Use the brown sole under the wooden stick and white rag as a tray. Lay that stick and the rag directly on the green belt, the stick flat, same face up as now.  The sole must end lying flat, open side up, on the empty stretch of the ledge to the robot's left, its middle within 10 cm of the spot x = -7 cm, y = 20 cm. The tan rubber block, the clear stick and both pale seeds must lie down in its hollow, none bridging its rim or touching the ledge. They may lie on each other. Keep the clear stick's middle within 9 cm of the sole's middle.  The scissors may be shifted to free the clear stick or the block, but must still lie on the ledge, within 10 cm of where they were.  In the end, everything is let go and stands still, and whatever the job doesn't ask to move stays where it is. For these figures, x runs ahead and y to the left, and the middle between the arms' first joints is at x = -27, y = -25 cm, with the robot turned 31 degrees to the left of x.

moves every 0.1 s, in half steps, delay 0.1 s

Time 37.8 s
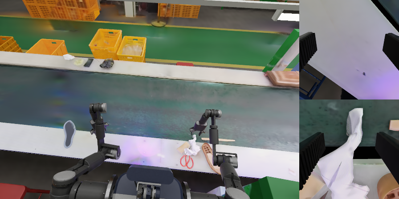C550 R608808408500600501599500488061e619756335 L405782395496600497580505560075e424759350

R509576489496510500500e498524480
R501520494
hold
hold
hold
R500500500500500500460
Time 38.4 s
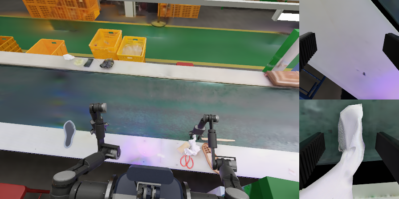C550 R610822406500600500598500482061e618761331 L405782395496600497580505560075e424759350

R500500500500500500460
R500500500500500500460
R500500500500500500466
R500500500500500500483
R500500500500500500483
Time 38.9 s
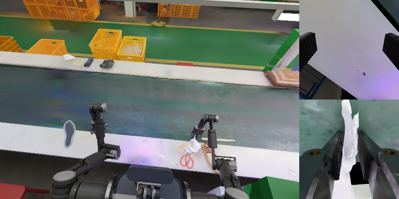C550 R610822406500600500598500482017e618761331 L405782395496600497580505560075e424759350

R500500500500500500483
hold
hold
hold
hold
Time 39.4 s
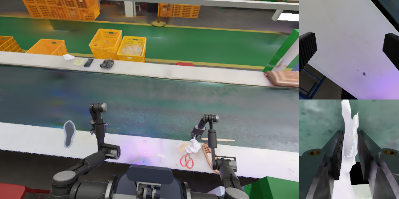C550 R610822406500600500598500482017e618760332 L405782395496600497580505560075e424759350

hold
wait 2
R498472526504500500490e490482519
R493410579510500499490e471442557
R484358614516500499490e455404584
R476370596514500501490e460414570
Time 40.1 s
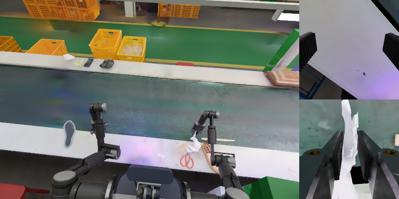C550 R609807419501600505598500481017e615754337 L405782395496600497580505560075e424759350

R482434548508500501490e479456532
R493482513
hold
hold
hold
